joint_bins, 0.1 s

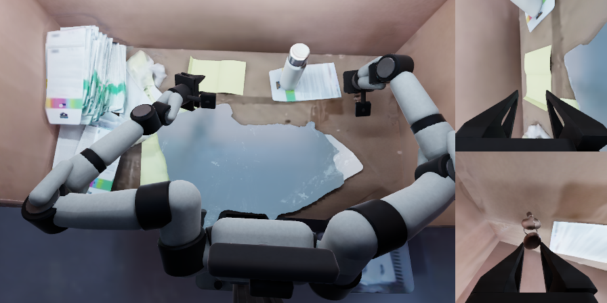R joints -57 54 -49 -86 -83 -62 -40, 563 -334 65, 34 -24 -91, -2 96 -27, 29. L joints -27 88 -37 -135 0 8 -19, 514 179 117, 64 -46 -61, -67 4 -74, 50. Torso joints 467. Base. Camera 100 54 903, 25 4 -97, 5 -100 -3

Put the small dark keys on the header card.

126 117 129 137 132 127 119 67 128 128 128 128 128 128 128 143 128 128 128 128
